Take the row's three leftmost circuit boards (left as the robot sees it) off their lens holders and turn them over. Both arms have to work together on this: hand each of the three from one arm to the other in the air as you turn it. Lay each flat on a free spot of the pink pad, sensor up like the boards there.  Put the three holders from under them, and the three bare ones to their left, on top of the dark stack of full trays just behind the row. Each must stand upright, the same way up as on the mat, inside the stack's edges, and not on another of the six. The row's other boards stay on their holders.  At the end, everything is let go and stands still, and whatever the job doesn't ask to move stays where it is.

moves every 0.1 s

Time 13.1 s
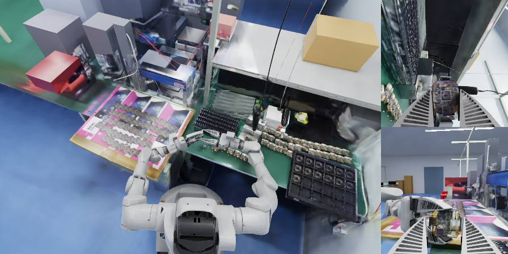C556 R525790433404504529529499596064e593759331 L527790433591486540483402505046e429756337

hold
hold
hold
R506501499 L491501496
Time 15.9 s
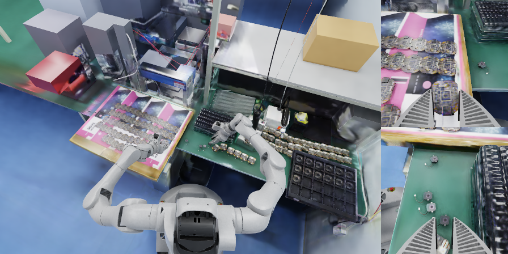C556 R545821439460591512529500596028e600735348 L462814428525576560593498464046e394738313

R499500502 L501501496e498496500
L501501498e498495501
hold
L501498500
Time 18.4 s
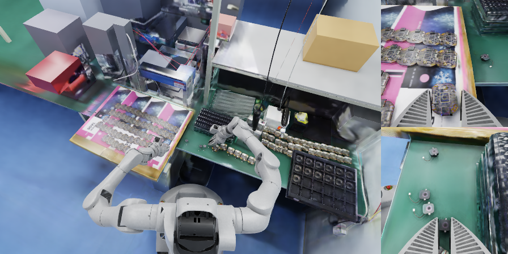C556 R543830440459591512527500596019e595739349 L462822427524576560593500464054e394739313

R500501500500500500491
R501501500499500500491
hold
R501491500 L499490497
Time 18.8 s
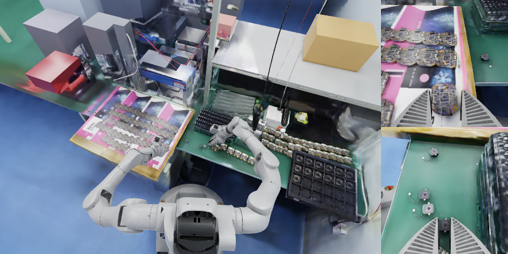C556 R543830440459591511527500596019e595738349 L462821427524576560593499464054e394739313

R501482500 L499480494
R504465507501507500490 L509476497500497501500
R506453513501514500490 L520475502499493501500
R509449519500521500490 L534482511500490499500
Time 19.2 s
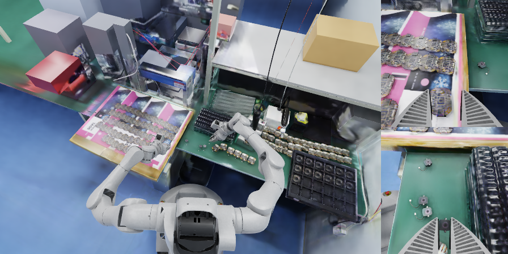C556 R544818442462591516539500592019e598735350 L465812427518577562596500472054e398744315

R511452522500524500490 L541492518501489499500e536529532
R512462525500524500490 L545505518500488499476e541527532
R511470526500524500490 L540505523501487499476
R510482528500524501490 L541508522501487499490
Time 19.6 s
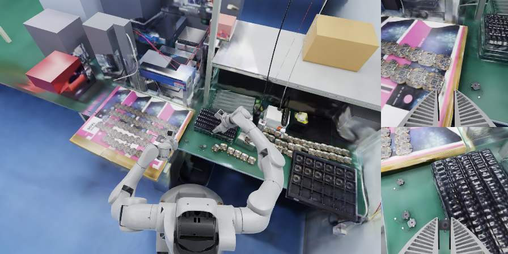C556 R550804454470591529567499574019e595732353 L477811436507574567599502487028e418758323

R510491528500523501490 L550523510497486498500e626559493
R509502523498520501490 L561530505495485496500e613533500
R505505520498517501490 L563524508496486496500e590511506
R503503515499513501490 L550513508498491496500
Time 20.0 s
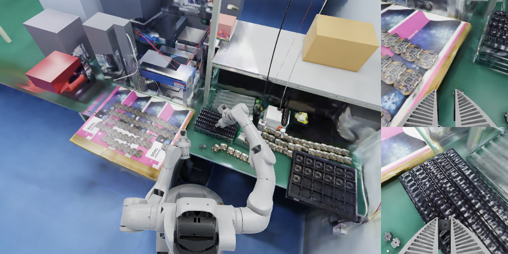C556 R555804464478591536585499553019e584731357 L495819440496576565600500506029e453770322

R501500512500509501490 L532507509499493498500
R500501505500504501490e496495503 L513504505500496500500
Re502496502 L508501502
R501496502 L500500501
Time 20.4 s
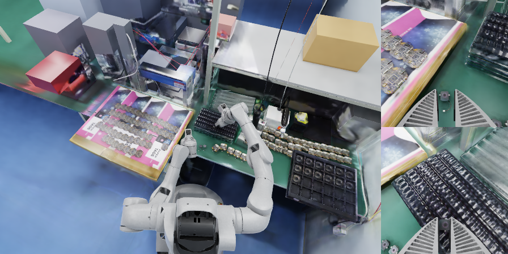C556 R555804465480591537588500548019e581730358 L501820442494576565599499511029e460769324

R500496502
R499497501
R499497501
R499498501
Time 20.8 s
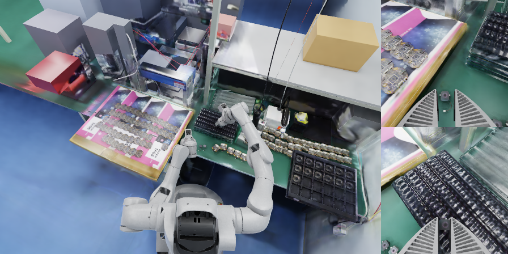C556 R555804466480591537588500548019e582730359 L500821442493576565599499511029e460769324

hold
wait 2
R500504501 L499508502
R500509501 L498516505
R500513499 L496519507
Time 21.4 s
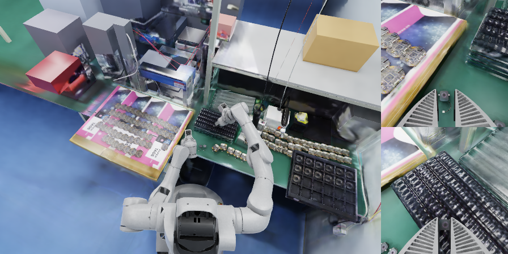C556 R555805466479590537588500548019e581730358 L501825443494576565599499511029e459769324

R500516498 L496519507e504500500
R500514498 L497516506e508500498
R501512498 L502514502
R502508498 L501508501
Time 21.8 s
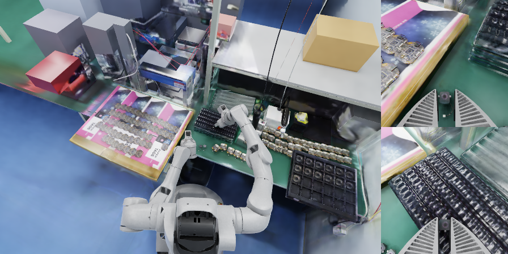C556 R555808466479590537588500548019e581732358 L500830445494576565599499511029e460769324

R502505498e501498501 L498503501
R502504499e501497501 L498500501
R502500501 L498500500
R501500501500501500514 L498500500500499500480
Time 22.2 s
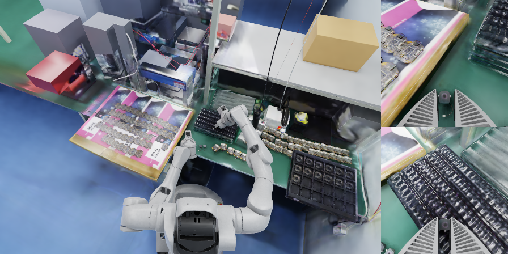C556 R555810466480591537588500548020e581732358 L500830445494576565599499511024e460769324

R501500500499501500512 L498500500500499500480
R500500500499500500510 L499500500500500500491
R500500500 L499501500500500500492
L500501500500500500492
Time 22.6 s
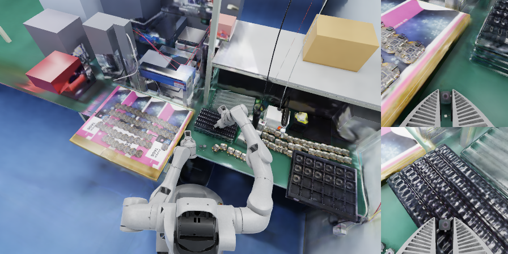C556 R555810466479591536588501548029e581731358 L500830446493576565599499511019e460769324

L500500500
R501492498 L500494500
R502483496 L500488500
R504482485499494497500 L505476504500503500490
R506485474497489494500 L511467509500506499490
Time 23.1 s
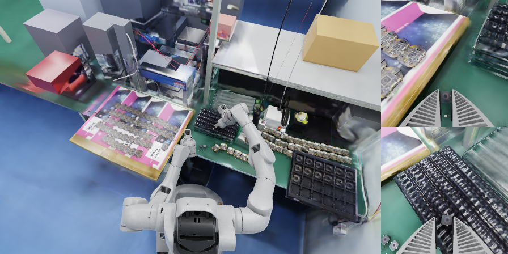C556 R555805461480592534585499553029e586730358 L500826446494577564600500509019e460768326

R509496466495484492500 L518465520500513499490
R511501465495482491500e534482496 L523466528501517500490
R511503467496481491539e532480496 L521468531501519501490e483474540
R509499469496480491539 L522469531500519501490
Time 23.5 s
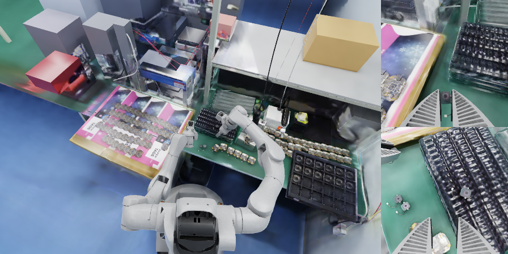C556 R558809445485597521567494574054e597724356 L509814456510576564599499486019e456760339

R508501468496480491522 L521469531500519501490
R507501468496480491500 L520468532501519501490
R509506472496480491500 L517475533501518501490
R510509478496481491500 L515480535501516501490e480438541
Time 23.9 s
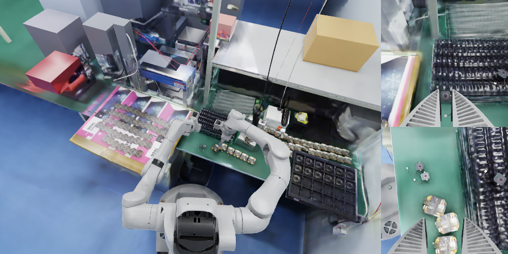C556 R562812431494599510543493590066e603719354 L521806466527577558591499460019e450743355

R511514491496484493500 L511486535501512500490e490441534
R512517502497486494500 L504489536502508500490
R511516509498489495500 L503494526501506501490
R508513509498492497500 L504496518501504501490
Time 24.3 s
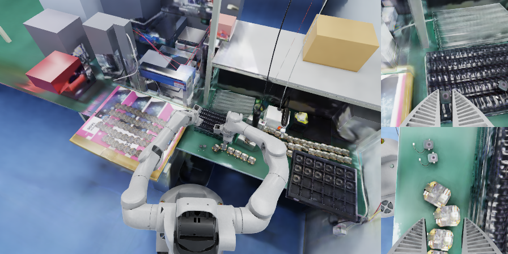C556 R567819431501600505526494596066e602718355 L524804476533577555586499449019e450725364

R503506506499497499500 L503496511
R501502502 L502497505
L501498501
hold
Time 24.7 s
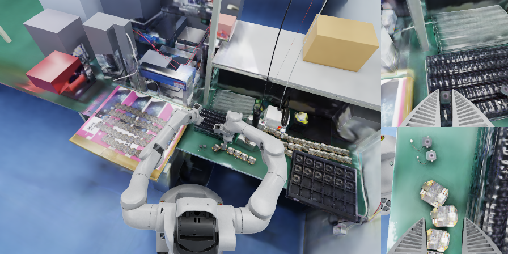C556 R568820432501600505524495597066e600718356 L525804478534576555586499448019e451723365

hold
R500510499499499500500 L501504500
R500518498 L501508500
R500524497 L500511500
R501525498500499499500 L499513499
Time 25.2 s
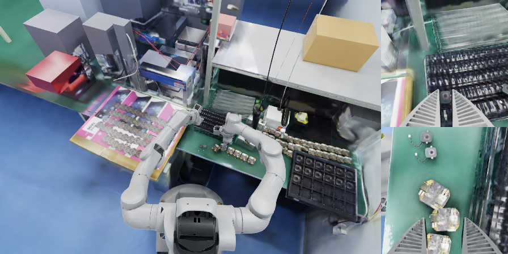C556 R568826432501600505523495597066e599721356 L525806478534576555585500448019e452723365

R501521498 L500512499
R500516498 L500510499
R500509499 L500506499
R500504500 L500504499
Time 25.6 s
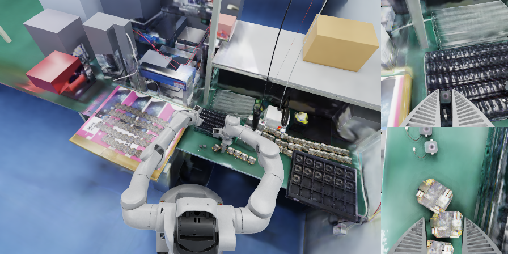C556 R568831432502600504523495597066e597724356 L525809478534576555585500448019e452724365

L500502499
L500502499
R500501500500499500472 L499502499500500499514
R500501500500499500472 L499502499500500499512
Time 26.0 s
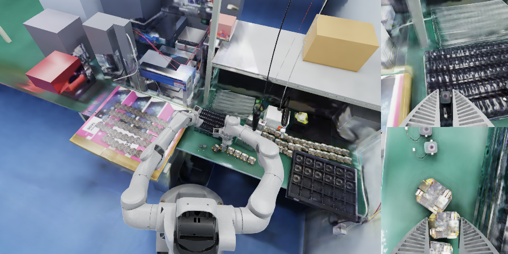C556 R568831432502600505522495597054e597724356 L524810477534576555585500448024e452724365

R501501500500500500485 L500499500500500499509
R501501499500500500485 L502497501
R501501499500500500485 L502498501
hold
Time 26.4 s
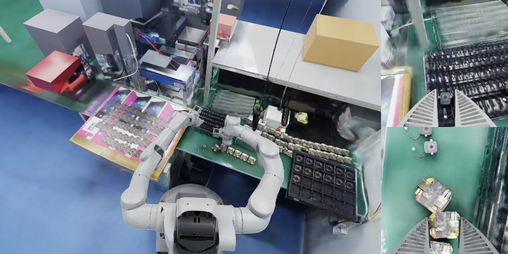C556 R568831432502600505522495597054e598724355 L525809478534576555585499448029e451724365

R500492499 L498491497
R500483499 L496483494
R493472500502501507490 L495481485497500494500
R487466501503501513490 L494483478494499488500
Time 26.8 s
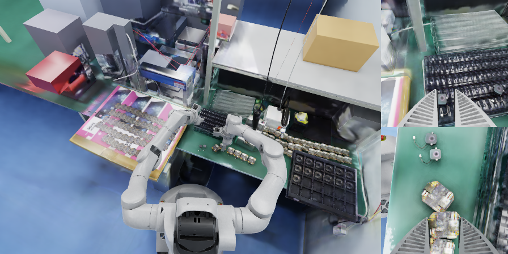C556 R566825431496600505523496597054e602722353 L525801475540574554585492448029e446727363

R483467501505501518490 L491492475491498484500
R479471500506501521490 L492500473490497481500
R479476496505501522490 L493502472490497480533
R480478495505502522490 L494503471490498480533
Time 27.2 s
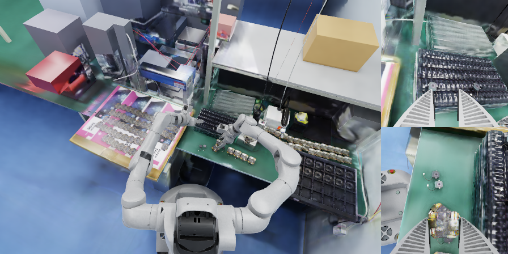C556 R556813431468594514525494597054e615721344 L523797466558567546581462455050e434735357

R479477495506502522490 L495503471490498480519e474516480
R480478495505501522490 L495503472490498480500e476514480
R480479496505501522490 L490501477490497480500
R480480498505501522490 L493500476490497479500
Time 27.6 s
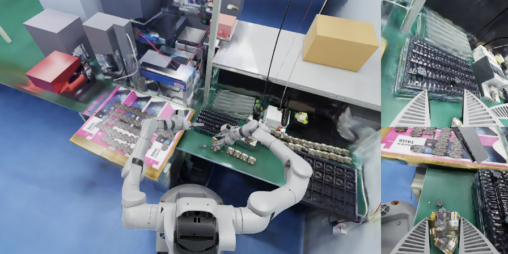C556 R547804430441578521528495596054e624725333 L522795455575553540566434464060e426741349

R480483498505501521490 L494503474490497480500
R481485501506502522490 L494504473490497480500
R481486502506502522490 L494503473489497479500
R481489502505501522490 L494504473489497479500e488512480
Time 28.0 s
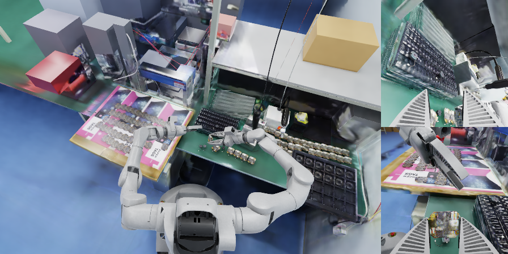C556 R539798430422555528531496595054e625731326 L520792446587534537544413476060e421748341

R480489504505501522490 L495504473489497479500e489510481
R478489503506501522490 L492504475489497480500
R479489503506501522490e476538496 L493503475490497480500
R479489502505501522490e468541499 L494502475490497480500
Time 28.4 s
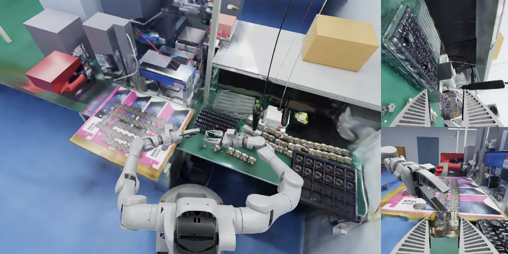C556 R531792433410526533534497594054e618743325 L518790437592512537517402490060e418752334

R481496499503501519490 L496504476490498482500
R482496499503500516490 L498503479491499484500
R487493502503500512490 L499502484494499489500
R490494503502501509490 L499501488496499492500
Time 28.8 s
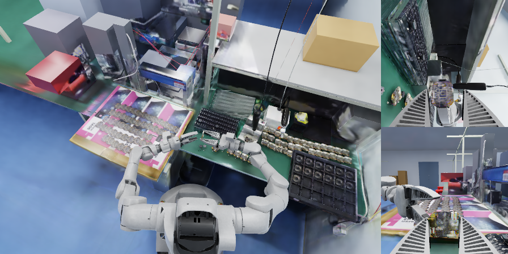C556 R525791433406507534534500594054e607754326 L517790430592498539498400499060e419756329

R495495503501501505490 L500501493497500496500e497499499
R498496502 L501502496e496496502
R501495502 L498504500
R501494502 L498503501
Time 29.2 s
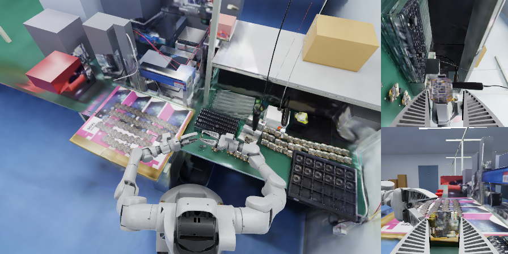C556 R524791433406505535535500594054e605755326 L517790429592497539496400502060e418756329

R501494503 L500502500
R501496502
R501498501 L500502500
L500502500
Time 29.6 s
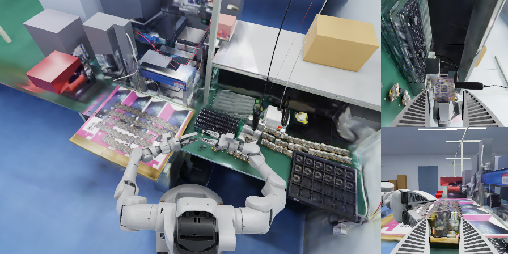C556 R525790433406504535535500594054e605755326 L517790429592497539496400502060e418756329

hold
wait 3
L507501503
L515501506
L520500508
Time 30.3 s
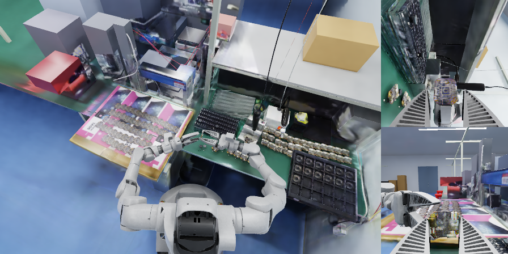C556 R525790433406504535535500594054e605755326 L520791430592497539496400502060e420756330

L520499508
L517499507
L514499505
L507499503
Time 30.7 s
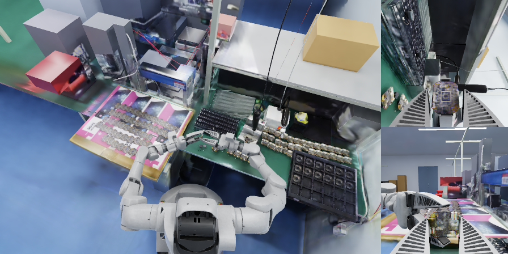C556 R525790433406504535535500594054e605755326 L526790433592497539496400502060e423756333

L503500501
hold
hold
L501500499500500500473
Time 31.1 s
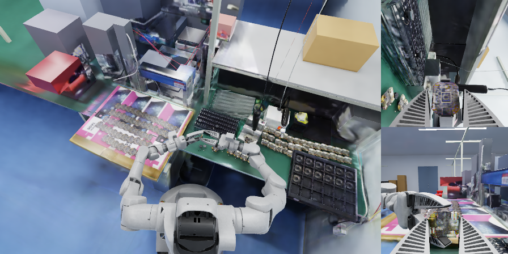C556 R525790433406504535535500594054e605755326 L526791433592497539496400502053e423756333

L501500499500500500473
L501499500500500500487e498497502
L500499500500500500491e498497502
L500499500501500500491
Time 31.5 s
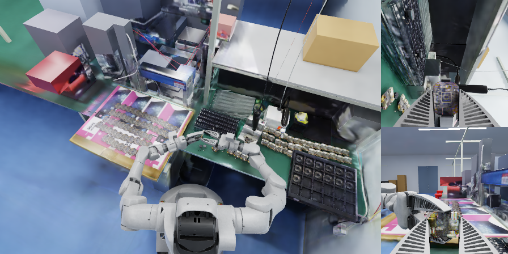C556 R525790433406504535535500594054e605755326 L527791433592497539496400502044e423756333

L500499500500500500491
hold
hold
hold
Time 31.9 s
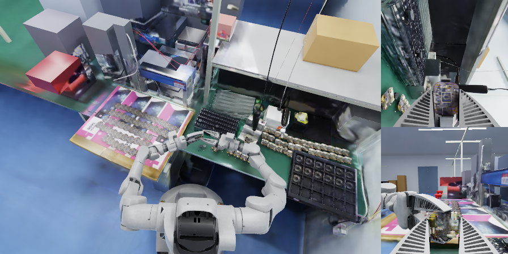C556 R525790433406504535535500594053e605755326 L527791433592497539496400502044e423756333

hold
hold
hold
R499500500500500500514
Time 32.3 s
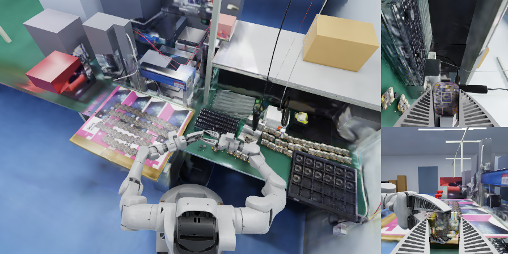C556 R525790433406504535535500594054e605755326 L527791433592497539496400502044e423756333

R500500500500500500513
R500500500500500500511
hold
hold
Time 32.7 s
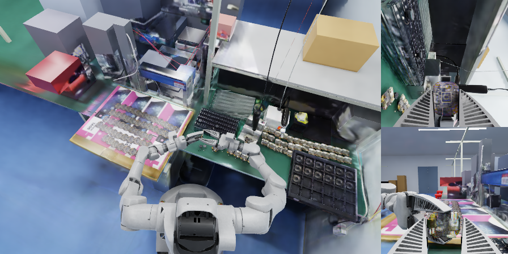C556 R525790433406504535535500594064e605755326 L527791433592497539496400502044e422755333

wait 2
R506500498 L492500496
R512500496 L484500493
R522504494499500496500 L471501494503501507490
R529507494498501492500 L464500496505501514490
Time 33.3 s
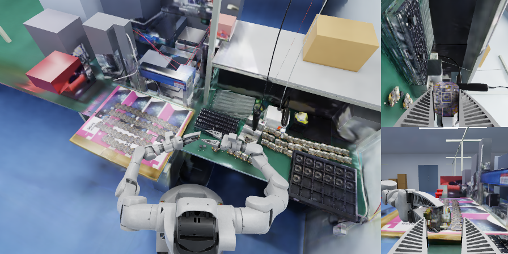C556 R530790432407507535535500594064e609753324 L519791432592502539502400499044e418754331

R528513497496501486500 L461500500507501520490
R524517499494501482500 L463500499507501522490
R522515501494501481466 L462499500507501522490
R523515502495501481466 L462499500507502522490e473475493
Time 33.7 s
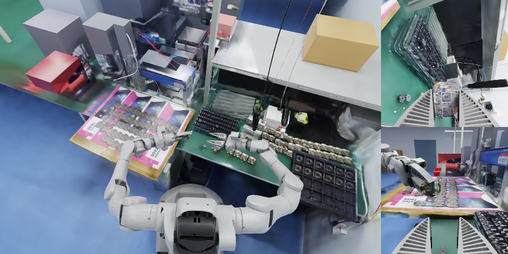C556 R539797431412531534536498593037e620743322 L504791433588525539531406489044e407748326

R522515502495501481481 L462499501507502522490e474472496
R522515502494502481500 L460498505508501523490
R522515502494502481500 L461499503508500523490
R522515502495501481500e505486505 L462500500508501522490
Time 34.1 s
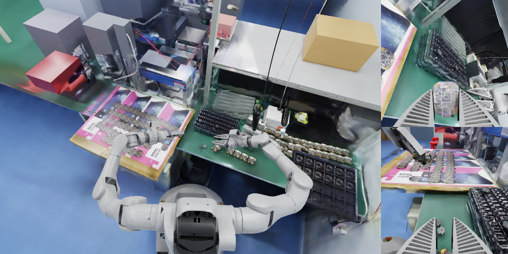C556 R547804431424556532537497593028e626734322 L489791434578546543558421479044e399739323

R521514502495501482500e501489508 L465507492507502522490
R520515501494501482500 L464513488507501523490e481477483
R520515501494501481500 L466519480507501523490e480479476
R518514502494501481500 L467522477507501523490
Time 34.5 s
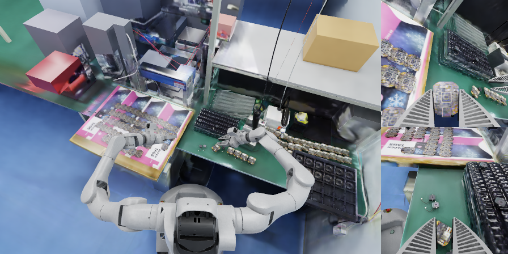C556 R556811432442577528537495593028e625730327 L476796430562563547578445471044e392732316

R517513501494501482500 L469527472507501523490
R517513501495501482500 L471530469507501523490
R517512501495501482500 L472532466507501523490
R515512501495501483500 L472531466506501522490
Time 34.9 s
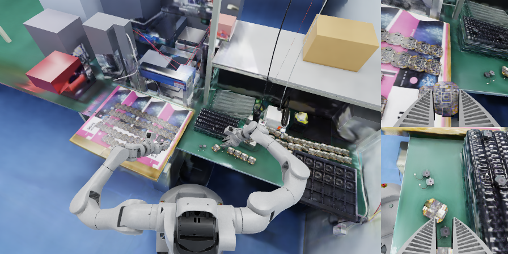C556 R564817432464591522537492592028e621728335 L464805419540573555591476465044e387727305

R512509502496501486500 L477528468505501519490
R510508501496501489500 L480525473504501516490
R508506500497500492500 L486518480503501511490
R506504500498500494500 L490512487502501508490e500505489
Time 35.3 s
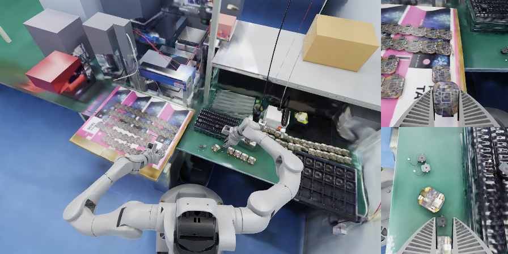C556 R568820432477596518537491593028e616726341 L457813411526576560593496463044e385725298

R503502500499500497500e494503504 L494505494501500504490e501507493
R501502499e497504501 L498502497
R501504497 L497500500
R501504496 L498500500
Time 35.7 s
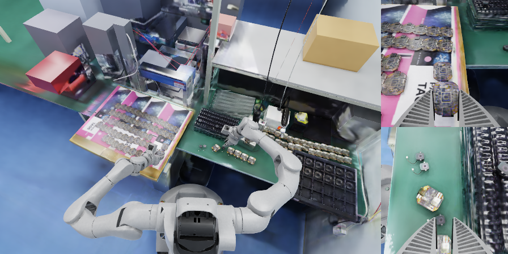C556 R569820433479596518537491593028e615727342 L456814410525576560593498464044e386727297

R501502497 L498500500
R501502497 L498500500
R501502498 L498500501
R501502498
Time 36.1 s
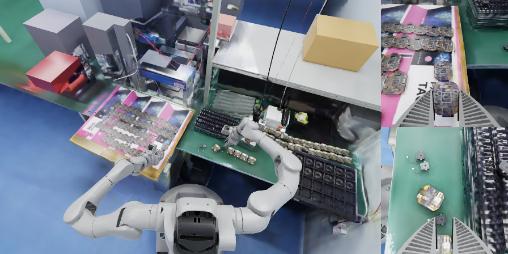C556 R569820432479596517537491593028e615727342 L456814409525576560593499464044e386727297

hold
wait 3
R499509499 L500505500
R498517498500498500500 L500511500
R496521499 L499514500
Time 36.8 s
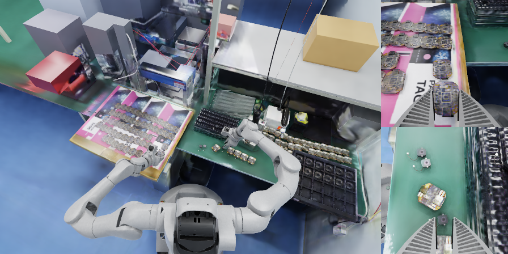C556 R568824432479596517536492593028e615729341 L456817409525576560593499463044e386728297

R497521500 L498513502
R497518501 L499511501
R498515501 L499510501
R499508502 L499505502
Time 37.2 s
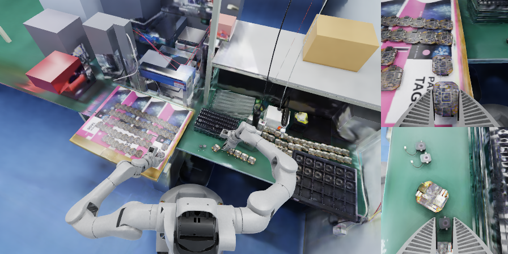C556 R568830431479596516535492593028e613731341 L456821409525576560593499463044e386729297

R499503501 L499502502
L499500502
L499500501
R499500502500499499481 L498500502500499501514
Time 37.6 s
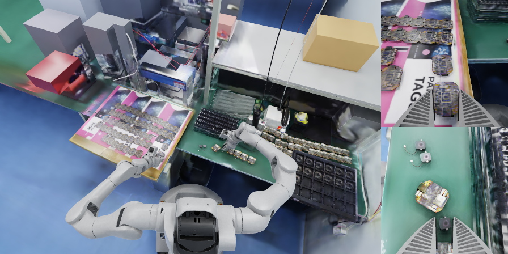C556 R568831431479596516535492593024e613732341 L456821409524576560593499463044e387729297

R499500502500499499481 L498500502500499501511
R500498502500500500490 L500500500500500500508
R501498502500500500491 L500502498
R500498501500500500491
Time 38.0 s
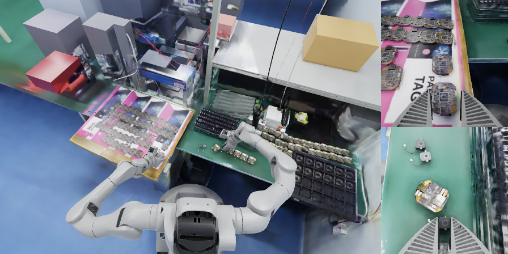C556 R568831432479596516535492593019e612732342 L456822409524576560593499463053e387729297

L499499502
R499495500 L498491499
R500490500 L498483495
R500481502 L514483496499508500500
